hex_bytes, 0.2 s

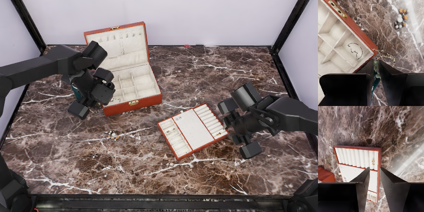R 231 650 353, -23 93 30, 39 37 -84, 19. L -216 634 460, 8 99 13, -45 15 -88, 7. Camera 721, 0 82 58, 100 0 0

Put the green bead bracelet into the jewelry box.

800800800800800800C88917591790916850671F8B
